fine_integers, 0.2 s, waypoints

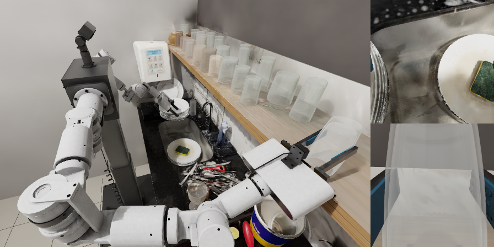R 577 -774 827, 91 2 40, 0 -100 4, 54. L 481 183 336, 65 -18 -74, -26 -97 1, 94. Camera 180 -932 1083, 25 76 -60, 95 -31 0
57666,-77426,82657,17021,567,26150,5409,48146,18313,33550,28163,-3647,10905,9351

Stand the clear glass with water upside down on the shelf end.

60059,-77298,82682,17111,91,26345,1358,47950,18034,33376,28165,-3742,10830,9360
